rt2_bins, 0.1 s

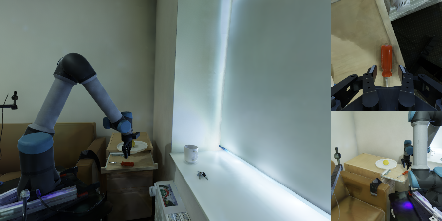R 511 32 85, 0 -1 -100, -86 -50 0, 42. Camera -195 -844 549, 79 60 -13, 61 -79 2

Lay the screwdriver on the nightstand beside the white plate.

0 128 128 124 128 128 128 128
